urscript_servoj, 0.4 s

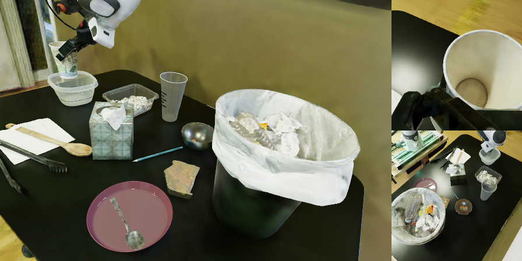R joints 6 37 17 -101 40 121 53, 518 371 181, -36 61 -71, 86 52 1, 82. Camera 125 -480 493, 70 46 -55, 62 -77 15
servoj([0.1129, 0.6481, 0.3000, -1.7706, 0.6960, 2.1100, 0.9289])
rq_move(18)

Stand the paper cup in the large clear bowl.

servoj([0.1111, 0.8484, 0.3096, -1.6881, 0.7230, 2.2142, 0.8256])
rq_move(17)
